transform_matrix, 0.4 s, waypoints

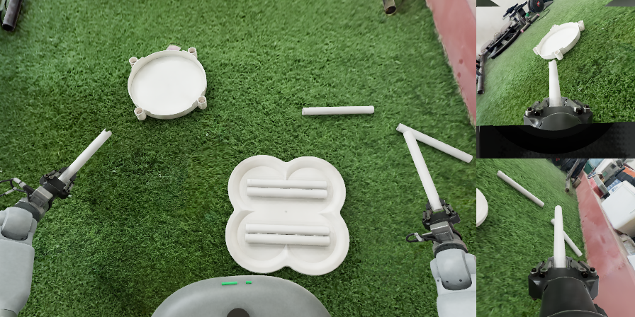R 429 -599 177, 74 -30 -60, 16 -79 59, 28. L 546 553 145, 76 -8 -65, -49 -72 -49, 28. Camera 147 -1 1211, 38 0 -92, 0 -100 -1
right matrix: 0.655 0.157 0.739 0.429 0.530 -0.792 -0.301 -0.599 0.538 0.589 -0.603 0.177; gripper: 0.028
left matrix: 0.428 -0.492 0.758 0.546 -0.691 -0.719 -0.076 0.553 0.583 -0.491 -0.648 0.145; gripper: 0.028

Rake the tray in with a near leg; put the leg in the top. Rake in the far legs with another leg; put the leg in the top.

right matrix: 0.510 0.434 0.743 0.507 0.849 -0.394 -0.352 -0.643 0.140 0.810 -0.569 0.233; gripper: 0.000
left matrix: 0.119 -0.681 0.722 0.637 -0.969 -0.238 -0.065 0.492 0.216 -0.692 -0.688 0.188; gripper: 0.000
